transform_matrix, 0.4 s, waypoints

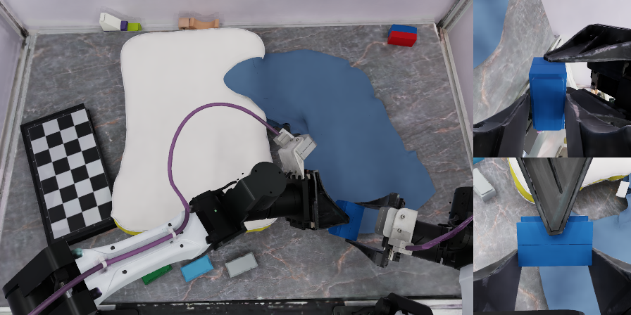R 179 -220 183, 35 85 -39, 93 -29 22, 63. L 194 -189 189, 15 -93 -32, -31 -35 88, 31. Camera 57 -14 884, 34 1 -94, -2 -100 -1
right matrix: -0.077 0.932 0.354 0.179 0.437 -0.287 0.852 -0.220 0.896 0.221 -0.386 0.183; gripper: 0.063
left matrix: 0.938 -0.312 0.153 0.194 0.035 -0.354 -0.934 -0.189 0.345 0.882 -0.321 0.189; gripper: 0.031

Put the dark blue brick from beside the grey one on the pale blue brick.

right matrix: -0.077 0.930 0.359 0.178 0.441 -0.291 0.849 -0.219 0.894 0.224 -0.388 0.184; gripper: 0.023
left matrix: 0.939 -0.314 0.143 0.199 0.025 -0.352 -0.936 -0.131 0.344 0.882 -0.323 0.209; gripper: 0.000
